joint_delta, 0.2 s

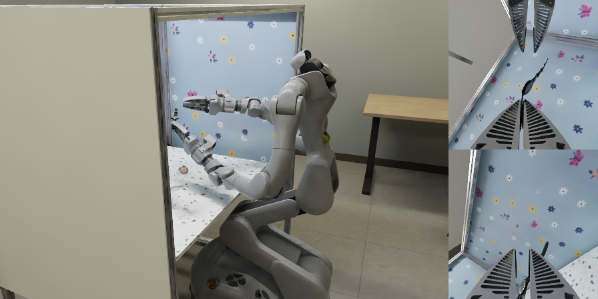R joints -83 -3 10 -140 81 -41 -17, 575 -106 355, 90 43 8, 29 -46 -84, 25. L joints 73 27 37 -101 51 5 43, 570 32 285, 81 -29 52, 32 -52 -79, 3. Camera -299 1606 812, 34 -87 -34, -93 -37 0

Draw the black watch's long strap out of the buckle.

R489499507494506498507501 L500500500500500500500497
